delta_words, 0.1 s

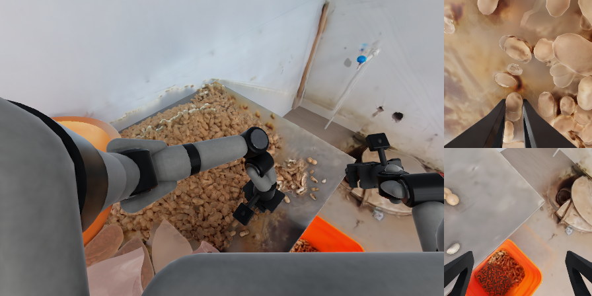R 424 528 409, 12 69 72, 98 -18 1, 89. L 109 604 326, -1 100 1, -74 -1 67, 16. Base. Camera 616, -1 72 69, 100 1 0

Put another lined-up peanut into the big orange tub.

R right 0 tipaway 0 L up 2 close 3 B500500500
